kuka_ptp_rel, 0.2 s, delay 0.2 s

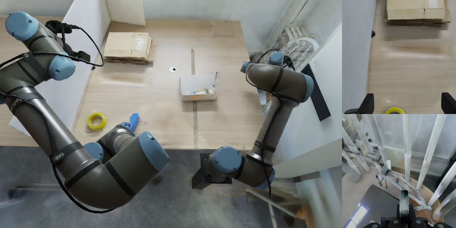R joints -112 -149 -72 -22 67 46, 710 -852 -34, 25 -54 -80, -95 -30 -9, 8. L joints -45 -53 -111 -86 73 42, 368 367 415, 46 1 -89, 0 -100 -1, 87. Camera -200 -49 1006, 47 0 -88, 2 -100 1

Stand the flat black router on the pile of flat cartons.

R: PTP_REL {A1 -0.46, A2 0.40, A3 3.69, A4 -3.63, A5 0.93, A6 -2.07}
R: GRIP(0.4)
